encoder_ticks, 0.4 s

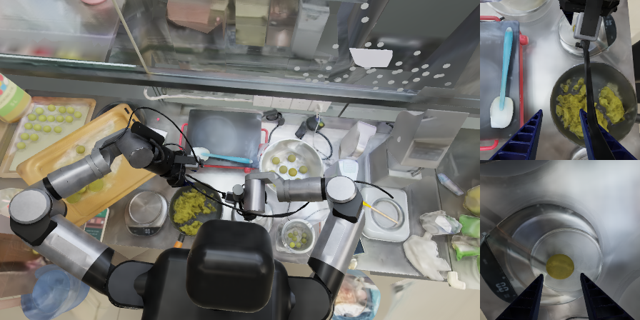R joints -91 -45 93 -115 -78 68 -77, 286 -81 74, 1 5 -100, 98 -18 1, 46. L joints -89 87 -76 -111 123 60 140, 345 144 252, 0 -52 -85, -100 0 0, 47. Camera 73 -32 1195, 35 2 -94, 9 -100 2
1013,1533,3103,741,1159,2827,1177,46,1036,3040,1181,780,3449,2732,3642,47

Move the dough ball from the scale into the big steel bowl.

1046,1554,3127,769,1196,2805,1178,47,1036,3040,1181,780,3449,2732,3642,48
